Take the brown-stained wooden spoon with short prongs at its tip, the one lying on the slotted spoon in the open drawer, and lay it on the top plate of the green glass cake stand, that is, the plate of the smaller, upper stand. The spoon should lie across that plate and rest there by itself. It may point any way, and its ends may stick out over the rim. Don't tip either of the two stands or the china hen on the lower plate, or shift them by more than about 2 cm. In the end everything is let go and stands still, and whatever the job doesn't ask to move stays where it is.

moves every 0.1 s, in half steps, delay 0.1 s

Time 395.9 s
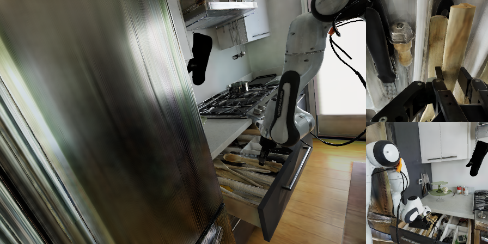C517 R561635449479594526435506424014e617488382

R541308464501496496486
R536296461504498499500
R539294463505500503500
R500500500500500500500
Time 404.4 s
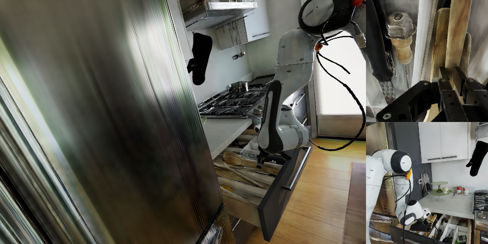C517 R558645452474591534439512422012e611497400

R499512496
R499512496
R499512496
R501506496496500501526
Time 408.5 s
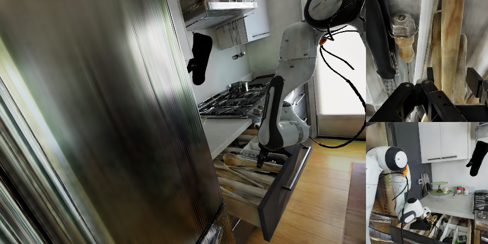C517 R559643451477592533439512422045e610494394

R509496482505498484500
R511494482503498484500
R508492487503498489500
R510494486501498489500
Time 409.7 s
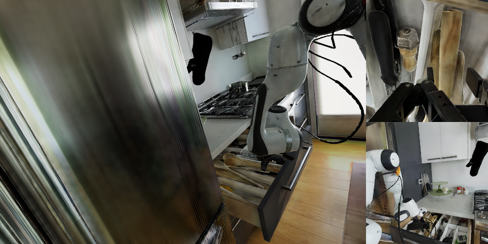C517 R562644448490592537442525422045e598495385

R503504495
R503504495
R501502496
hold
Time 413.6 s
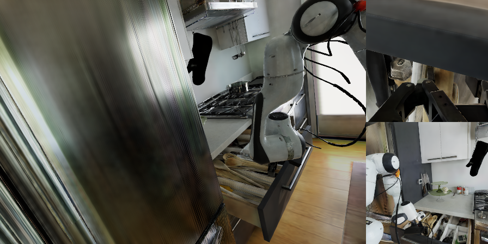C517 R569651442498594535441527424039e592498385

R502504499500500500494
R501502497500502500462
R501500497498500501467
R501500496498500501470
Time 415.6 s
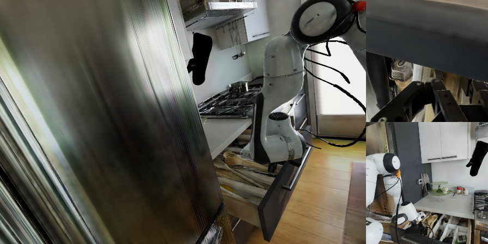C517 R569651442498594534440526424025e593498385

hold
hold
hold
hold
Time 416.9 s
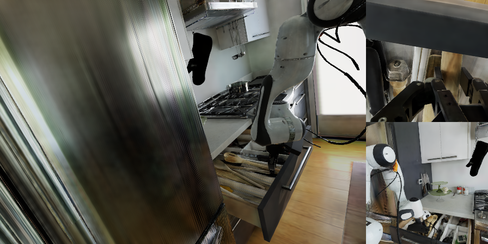C517 R570646441488598513441504419025e605490381

R494450506492502500490
R494448506493502498490
R491446511495502497490
R495444510494502495490
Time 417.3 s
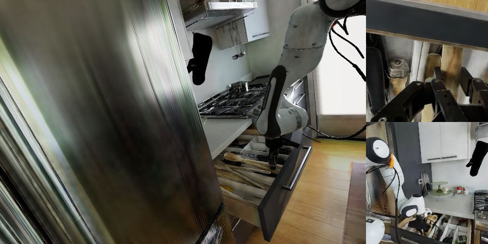C517 R570642439490599507442500418025e611487378

R499442509494504494490
R497454509
R493466513
R491476518
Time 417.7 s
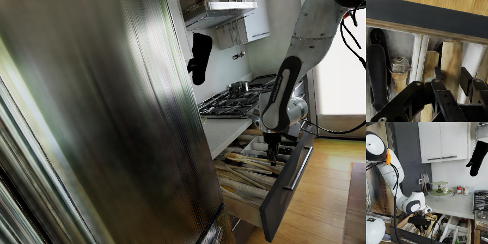C517 R572636438495600502442499419025e618485375

R486482523506502505490
R485484526506502505490
R485484526506502505490
R485484526506500505490
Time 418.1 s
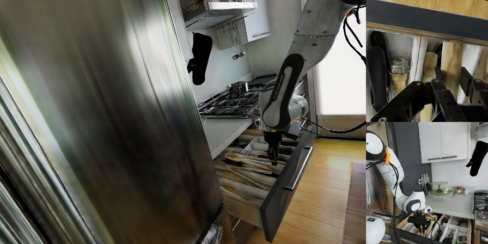C517 R572636437495600501441498419025e620484375

R484486524506500505490
R488490521
R492496513
R496500508
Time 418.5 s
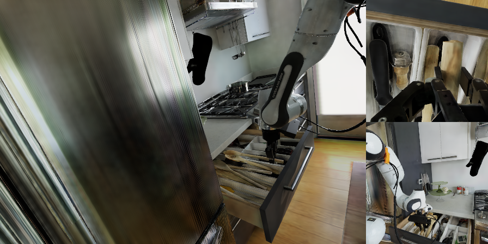C517 R570634440493600503441498419025e621484374

R499504504
R501504502
R503506501
R502506499
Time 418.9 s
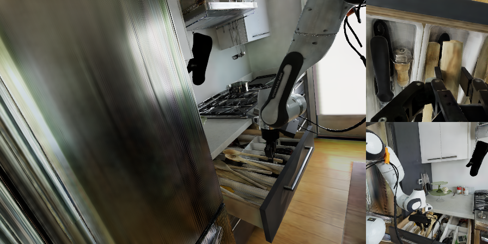C517 R570633440493600504441499419025e621484374

R502506499
R502506499
R502504499
hold
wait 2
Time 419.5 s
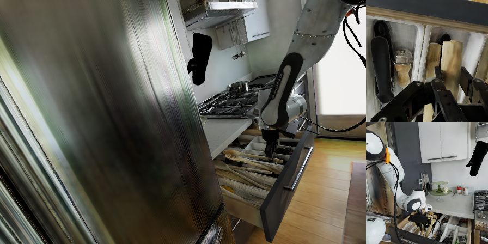C517 R570634440493600504441499419025e620484375

hold
hold
R501486497499500496490
R505474494498500494490
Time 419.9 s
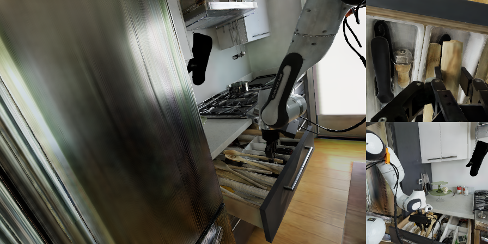C517 R570634441493600504441499419025e620484375

R512452486495502491490
R522432476493504490490
R528406476494506494490
R533386477497508499490
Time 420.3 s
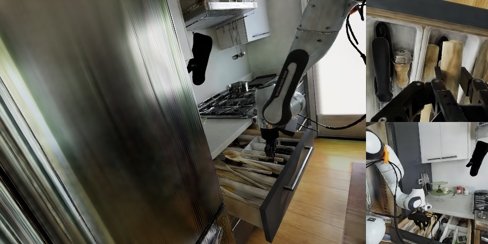C517 R571629439498600502443501418025e627483372

R531362478501512504490
R529348478504514505490
R525334480506514506490
R524328482508514506490
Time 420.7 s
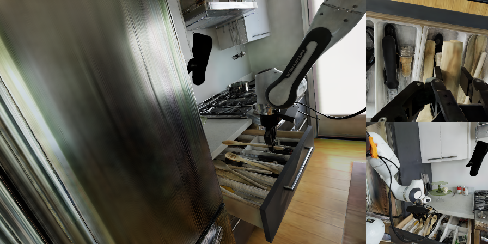C517 R572611437494600503439499420025e643483363

R515320489510512505490
R510316499512512505490
R499316509512512505490
R491320518511512503490
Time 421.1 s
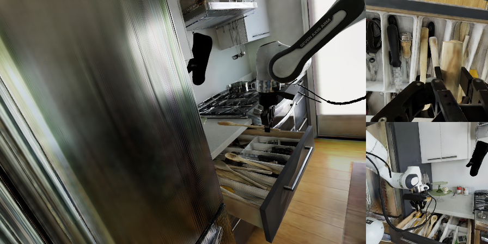C517 R570585437488599507438498422025e658485352

R475330529511512501490
R461338535509512501490
R440352548507512502490e462484527
R424364559507512502490e440476544
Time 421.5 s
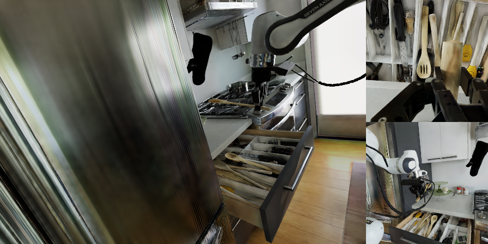C517 R563560441482597515436500423025e661486349

R406384575504510501490
R393400586502510499490
R382422600502512499490
R377436610502514499490
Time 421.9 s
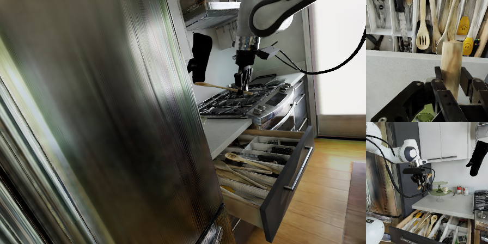C517 R548543450477595519435500424025e652484355

R372454620504514499490
R367464625504514501490
R365474632505514503490
R363482637508514504490
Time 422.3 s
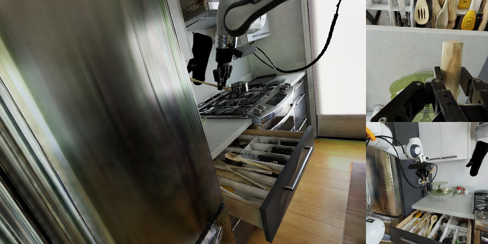C517 R530537465474594522433499426025e633482365

R362492642507512502490
R363500644506510500490
R372506634504508499490
R386510626503504497490
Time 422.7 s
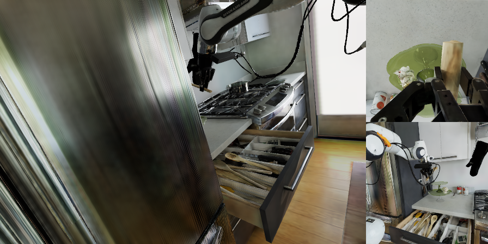C517 R511536481471592526430498429025e613487376

R413512605502504493490
R435510587500502492490
R464504559500502492490
R482498537498502494490
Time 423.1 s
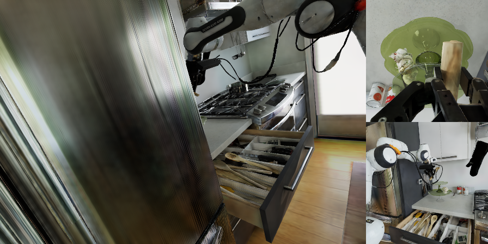C517 R498538493472592527429499429025e599495386

R498496521498502494490
R506496513496502495490
R511498507496502495490
R513500507496502495490
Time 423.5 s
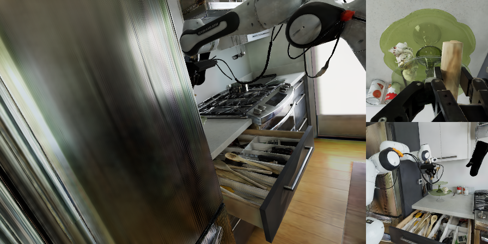C517 R497538495472592527429499429025e596498389

R509504508
R504504507
R501504504
hold
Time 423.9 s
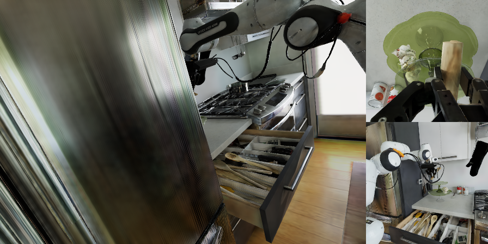C517 R498538496474593526429500430025e595499390

hold
hold
hold
hold
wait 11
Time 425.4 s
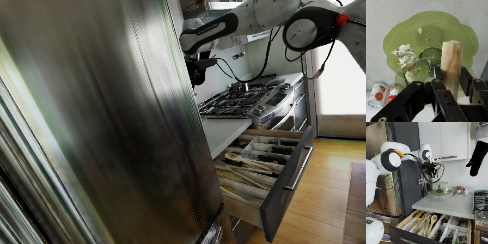C517 R498538496474593526429500430025e595499390

hold
R501504497
R501504497
hold
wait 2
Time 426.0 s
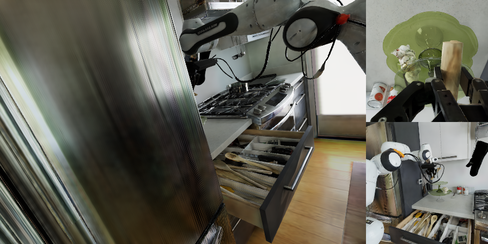C517 R498538496474593526429500430025e595499390

hold
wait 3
R494520508499502498490
R490540514497502497490
R484568522493502490490
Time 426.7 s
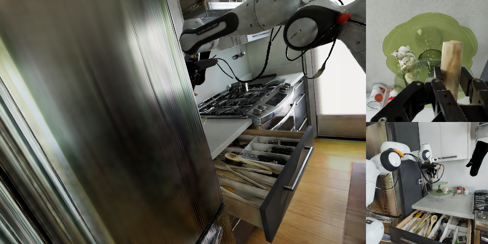C517 R498539496474593525429499430025e594500391

R479590532488500487490
R473596536486500483490
R470592539487500485490
R469576535488500489490
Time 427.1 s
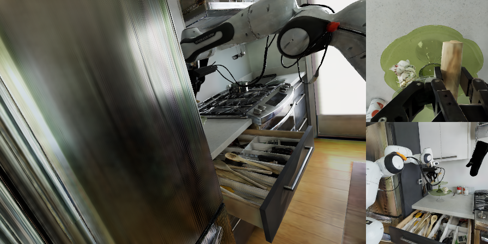C517 R498552497482597519428500430025e590505395

R470564530491500492490
R472546524494500495490
R474534519
R479518513
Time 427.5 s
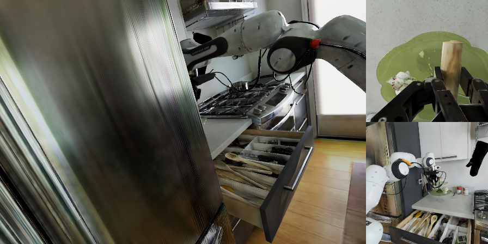C517 R497561500486598515428501430025e586512400

R482508510
R483502507
R485500507
R485502507
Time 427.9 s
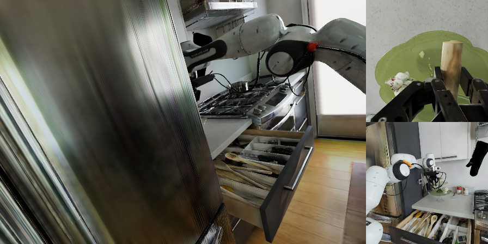C517 R496562500487598515428501430025e585514401

R485504507
R486502509
R487498511
R488498510
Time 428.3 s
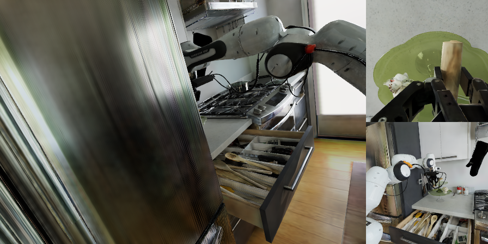C517 R496562500486598514428500430025e585515402

R492500507
R493500504
R497500503
hold
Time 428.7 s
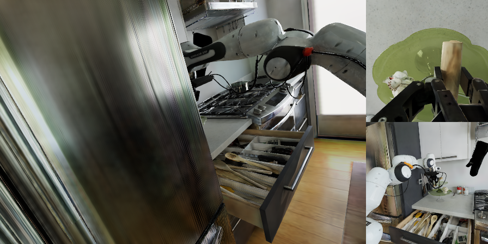C517 R495562501486598514428500430025e584517403

hold
hold
R500500500501500502540
R500498500501500502540
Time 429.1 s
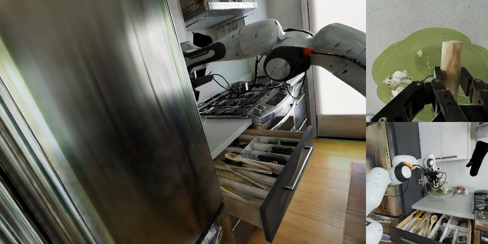C517 R495562501486598514428500430025e584517403

R500498500501500502540
R502496499502500499540
R508480493503500501540
R513468488505500503532
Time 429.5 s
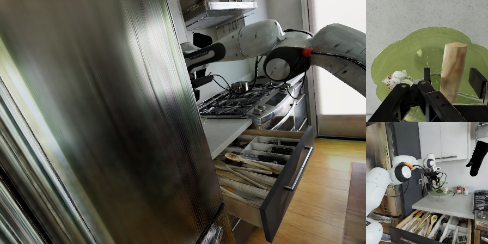C517 R494563501485598515428500430061e584516402

R527442473508500506523
R543422455509500510514
R557410436509498510500
R572408423509498508500
